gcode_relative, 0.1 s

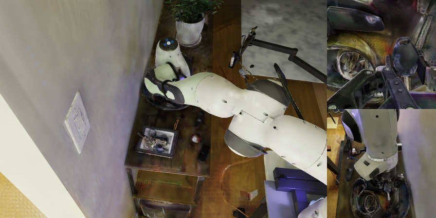R 600 -583 96, 9 -33 -94, 98 -12 14, 35. Camera 489 334 1046, 7 -62 -78, -99 -12 0

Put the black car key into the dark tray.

G91 G1 X0.1 Y-0.5 Z-7.5 A-0.1 B0.1 C0.0 S0.0
